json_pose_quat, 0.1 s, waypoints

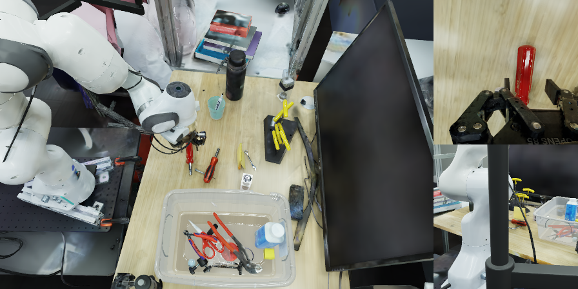R 415 145 40, 0 0 -100, 99 12 -1, 58. Camera 530 -382 977, -1 50 -86, 100 1 0
{"arm": {"position": [0.415, 0.145, 0.040], "rotation": [0.000, -0.665, -0.747, 0.003], "gripper": 0.058}}

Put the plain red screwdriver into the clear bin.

{"arm": {"position": [0.413, 0.146, 0.013], "rotation": [0.002, -0.665, -0.747, 0.003]}}
